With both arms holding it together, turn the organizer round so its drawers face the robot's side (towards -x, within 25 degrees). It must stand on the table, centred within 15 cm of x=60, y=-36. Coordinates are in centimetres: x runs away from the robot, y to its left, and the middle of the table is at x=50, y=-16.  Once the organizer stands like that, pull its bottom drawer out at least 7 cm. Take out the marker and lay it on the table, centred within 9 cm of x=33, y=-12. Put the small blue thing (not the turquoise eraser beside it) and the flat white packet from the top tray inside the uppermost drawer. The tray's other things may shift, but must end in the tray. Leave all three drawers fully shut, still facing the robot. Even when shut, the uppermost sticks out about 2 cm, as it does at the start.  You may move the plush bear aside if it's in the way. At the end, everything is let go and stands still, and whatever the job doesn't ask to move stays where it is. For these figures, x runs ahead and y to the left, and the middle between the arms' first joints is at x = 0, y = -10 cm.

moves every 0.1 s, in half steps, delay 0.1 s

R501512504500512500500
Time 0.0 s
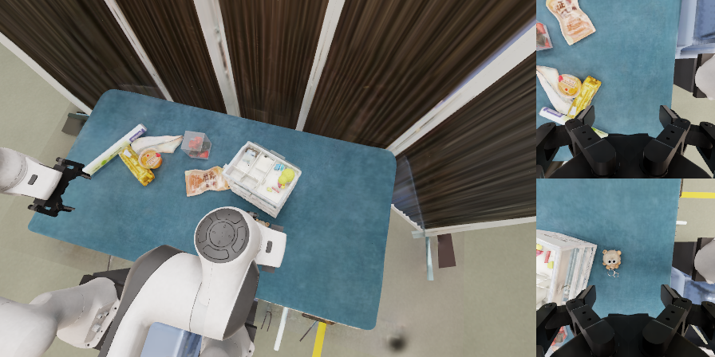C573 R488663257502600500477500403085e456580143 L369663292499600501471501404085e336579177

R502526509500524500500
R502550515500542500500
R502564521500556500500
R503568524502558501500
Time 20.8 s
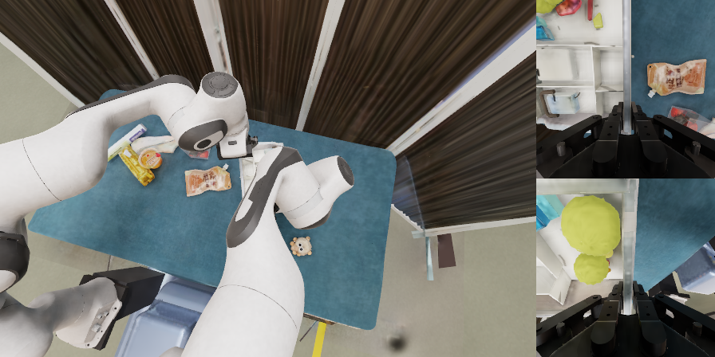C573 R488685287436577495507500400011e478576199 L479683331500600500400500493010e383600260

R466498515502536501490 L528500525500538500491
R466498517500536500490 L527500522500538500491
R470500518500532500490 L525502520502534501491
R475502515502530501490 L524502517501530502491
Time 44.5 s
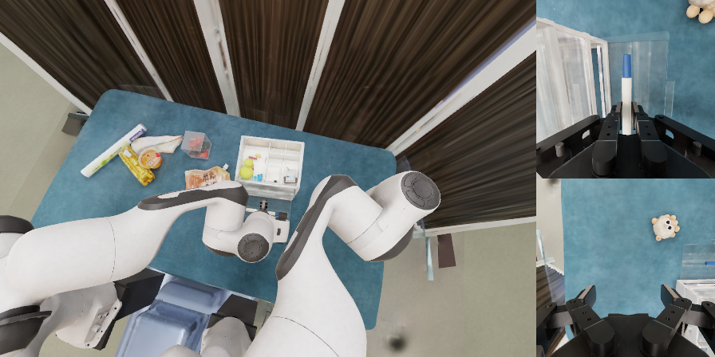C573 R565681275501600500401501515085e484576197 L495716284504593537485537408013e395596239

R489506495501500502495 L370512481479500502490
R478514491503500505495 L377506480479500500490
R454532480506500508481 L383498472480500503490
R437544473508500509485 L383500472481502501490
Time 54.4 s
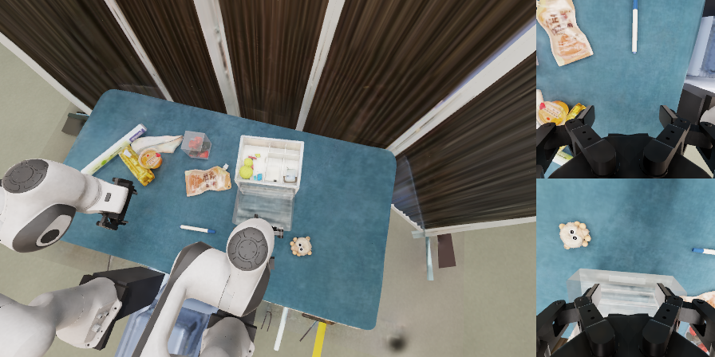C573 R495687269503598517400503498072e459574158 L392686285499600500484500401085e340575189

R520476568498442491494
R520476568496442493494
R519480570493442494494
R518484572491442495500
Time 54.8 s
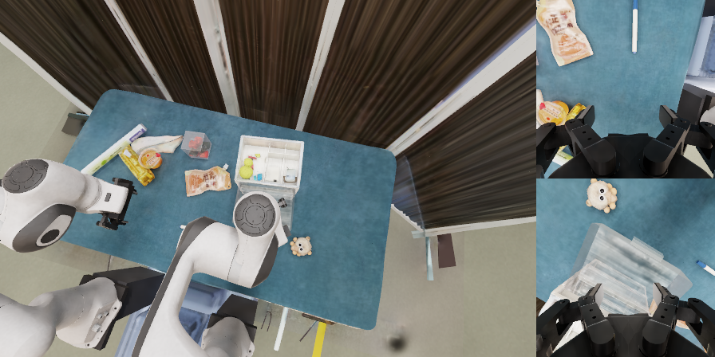C573 R498682282502599517411509456066e465572169 L392686285499600500484500401085e340575189

R518492574490442497500
R516492573488442497500
R518492574490442499495
R518492574488442499495
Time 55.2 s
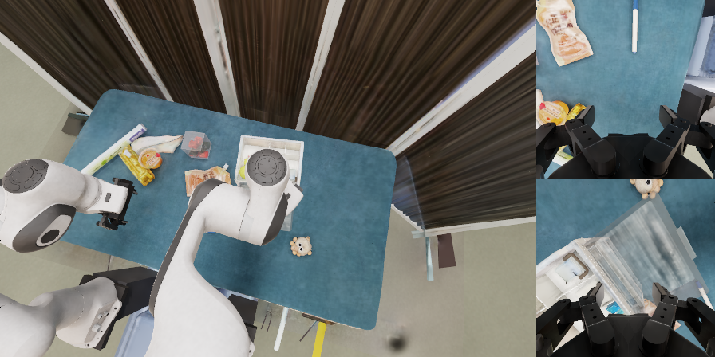C573 R501680297500600510439508421063e470572185 L392686285499600500484500401085e340575189

R518492572490442497495
R518492572490444497500
R513494556492458498500
R511496541492470498500
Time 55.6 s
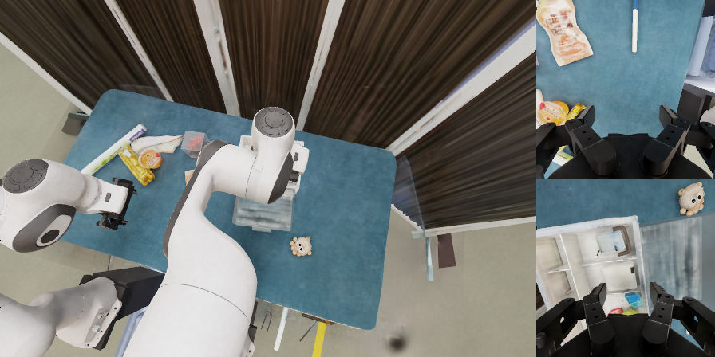C573 R504679311500600503476502403058e472575201 L392686285499600500484500401085e340575189

R507498519496484499500
R505498504
R505498497
hold
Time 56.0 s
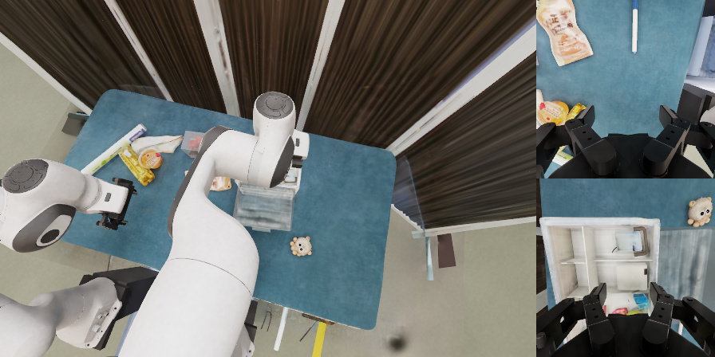C573 R505679315500600500487500401058e473577206 L392686285499600500484500401085e340575189

hold
hold
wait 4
R500512500
R500524500
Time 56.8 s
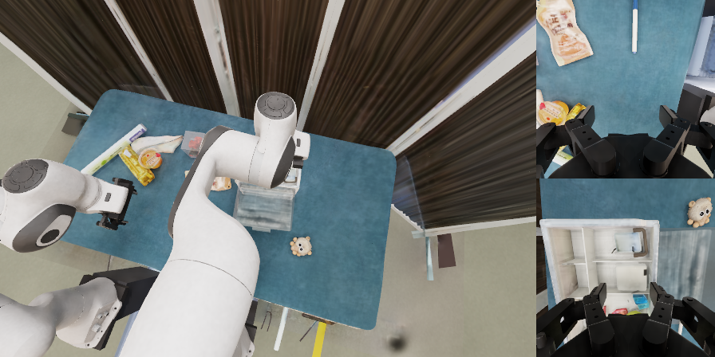C573 R505678315500600500486500401058e473577206 L392686285499600500484500401085e340575189

R503540503
R504548507
R502538507
R501524504
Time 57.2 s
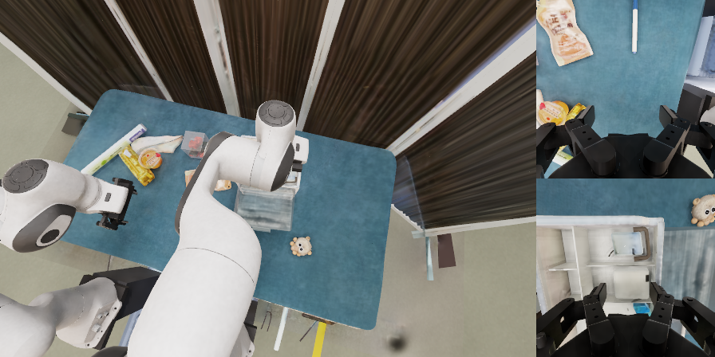C573 R505686315500600500486500401058e473578209 L392686285499600500484500401085e340575189

R501512504
R503512505
R500510506502500501460
R501508504502500501460
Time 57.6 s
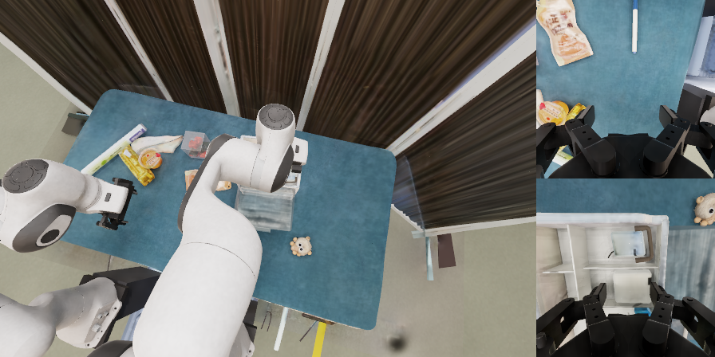C573 R505688315500600500486500401056e473579210 L392686285499600500484500401085e340575189

R502510507502500501460
R502512507502500499460
R501506504500500500464
R501504504500500500464
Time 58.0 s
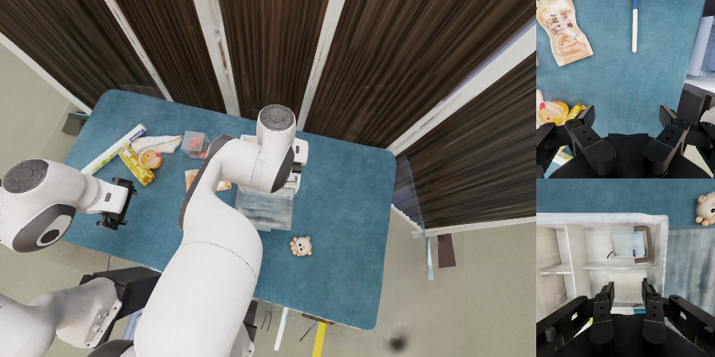C573 R505688315499600500487500401036e473579210 L392686285499600500484500401085e340575189

R499504502500500500464
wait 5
R499490502
R500476500
R500450492
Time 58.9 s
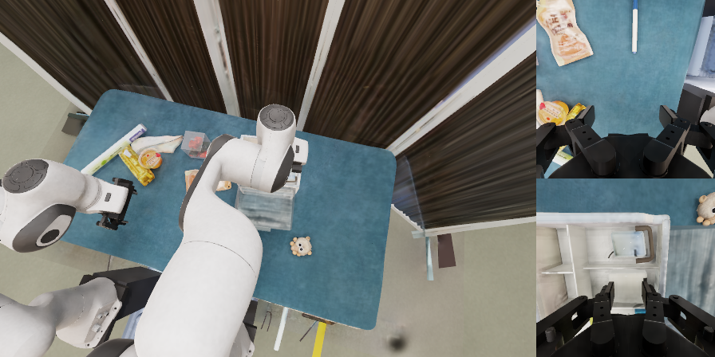C573 R505688316500600501487501401036e473579209 L392686285499600500484500401085e340575189

R500430479
R496450434
R494482398
R493504375
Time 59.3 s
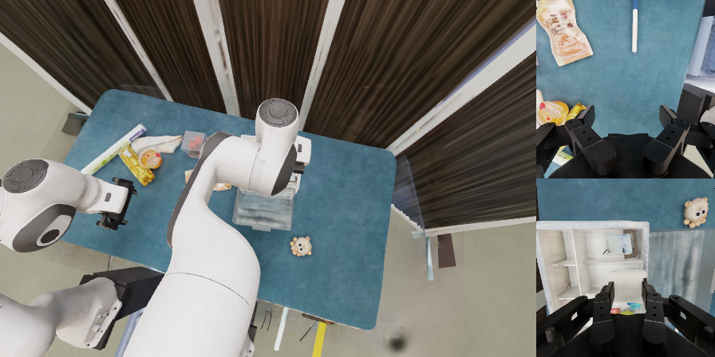C573 R505678308499600500487500401036e472576200 L392686285499600500484500401085e340575189

R495496382
R495514409
R497538432
R500576471
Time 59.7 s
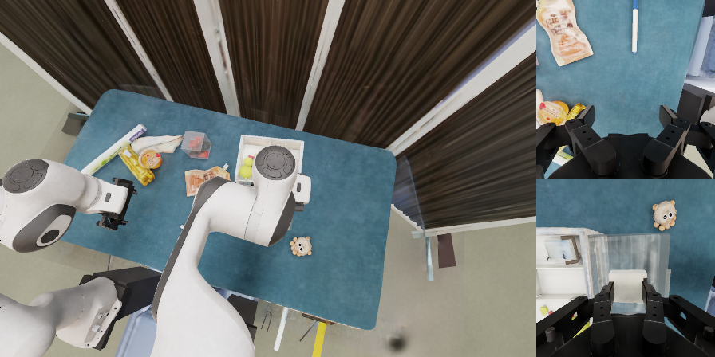C573 R504681287499600500486500401036e470572183 L392686285499600500484500401085e340575189

R500592492
R503582505
R501564504
R501532504
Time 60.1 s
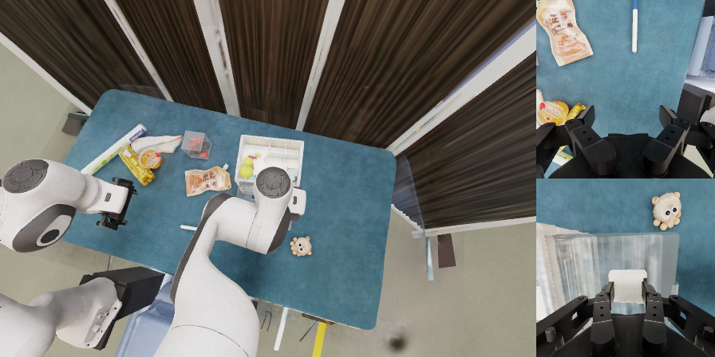C573 R504698284500600500486500401036e471573189 L392686285499600500484500401085e340575189

R500522500
R499512502500500500521
R499502502500500500521
R500498500500500500521
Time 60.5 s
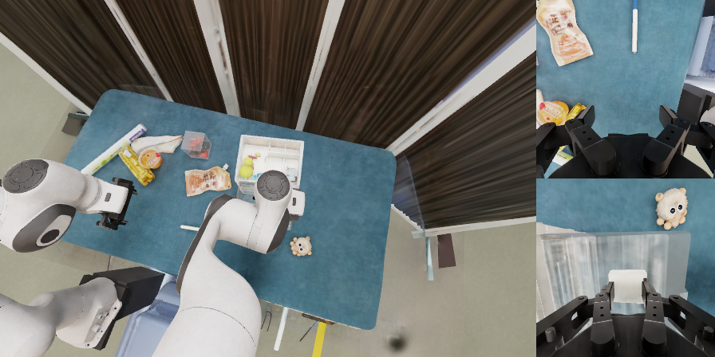C573 R504702284500600501486501401039e472573192 L392686285499600500484500401085e340575189

R500498500500500500515
R500498500500500500506
hold
hold
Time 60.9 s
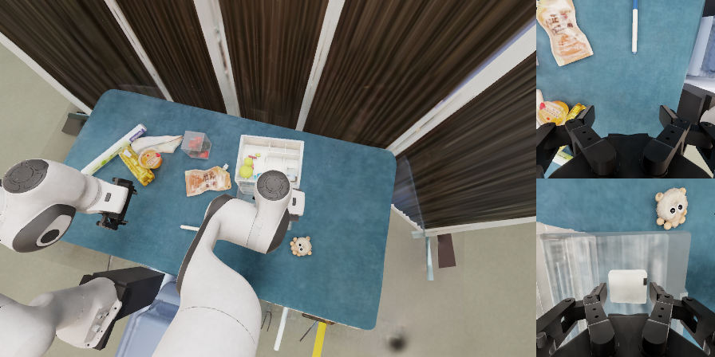C573 R504702284500600501486500401057e472573192 L392686285499600500484500401085e340575189

hold
R500480500
R498462499
R498426501500502500492
R495408503498502499492
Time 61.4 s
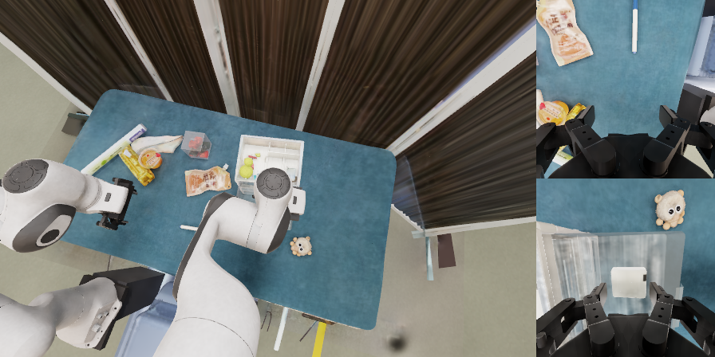C573 R503697285500600501486501401056e471573189 L392686285499600500484500401085e340575189

R489408516498500499486
R483420528498500499492
R477458564500500500489
R472484590500500500495
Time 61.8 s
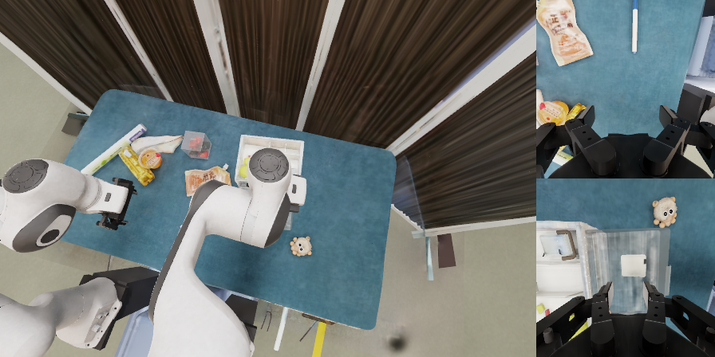C573 R501679289500600501486501401040e470572183 L392686285499600500484500401085e340575189

R470502602498500499492
R471502592
R483492559
R489494536
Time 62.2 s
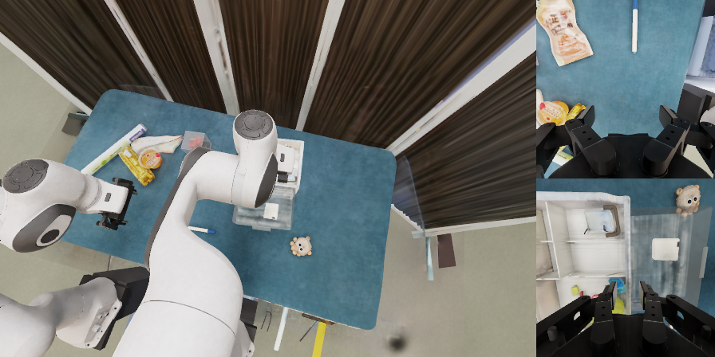C573 R495678307500600501486501401031e470574197 L392686285499600500484500401085e340575189

R499502512
R498502506
hold
hold
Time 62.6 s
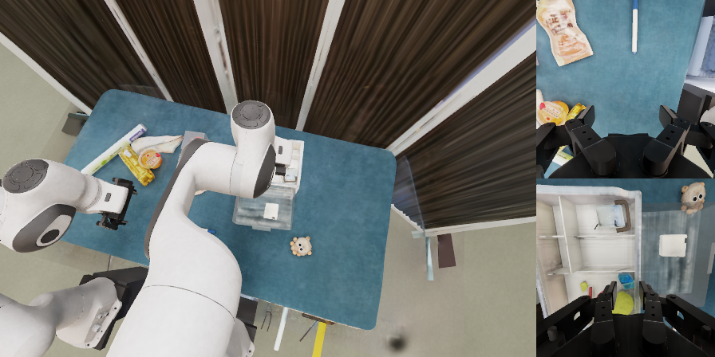C573 R494678310500600500486500401031e470575200 L392686285499600500484500401085e340575189

hold
R499508502500500500486
R499516502500500500486
R501524504500500500474
R503526505502500501484
